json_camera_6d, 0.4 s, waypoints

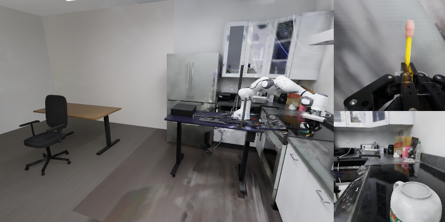R 1238 197 1435, -5 96 27, -53 -26 81, 6. Camera 687, 0 -96 -27
{"arm": {"position": [1.238, 0.197, 1.435], "rotation": [-0.845, 0.099, -0.525, -0.531, -0.255, 0.808], "gripper": 0.006}}

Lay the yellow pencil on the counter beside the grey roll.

{"arm": {"position": [1.242, 0.264, 1.451], "rotation": [-0.849, 0.122, -0.514, -0.528, -0.232, 0.817], "gripper": 0.000}}
